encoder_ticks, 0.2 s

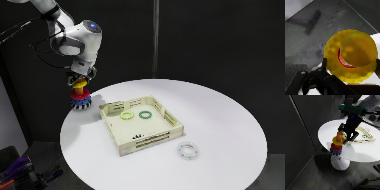R joints 22 24 4 -118 54 143 73, 530 343 132, -3 54 -84, 100 0 -3, 79. Camera 183 -484 522, 60 64 -47, 73 -68 0
2302,2325,2094,707,2657,3679,2881,79

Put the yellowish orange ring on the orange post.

2293,2359,2112,719,2710,3708,2826,62
